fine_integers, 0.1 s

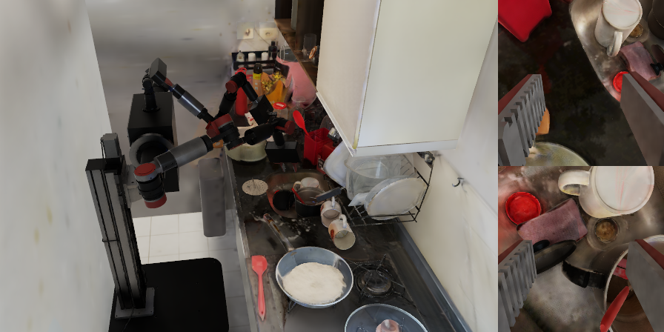R 562 10 113, 32 20 -93, 87 -46 20, 46. L 529 207 204, 51 -23 -83, -42 -91 -1, 40. Camera 154 -1553 1226, 12 82 -56, 99 -14 0
56232,965,11331,26071,16370,6045,4599,52919,20651,20404,28315,-6231,8694,3959

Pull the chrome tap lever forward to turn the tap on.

60544,-3168,12825,23612,16366,6573,5803,52915,20662,20409,28318,-6220,8695,3932
